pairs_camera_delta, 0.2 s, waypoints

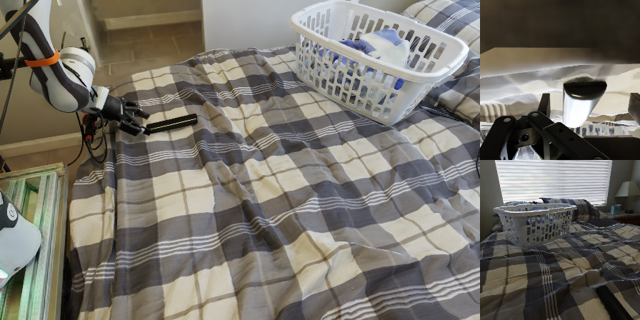R -300 -117 1059, 73 31 61, -27 -69 67, 81. Camera 779, 2 -71 -71

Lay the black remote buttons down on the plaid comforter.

position x=-11 y=-46 z=-61 rotation rx=-0.6 ry=+0.6 rz=-0.6 grip=+6
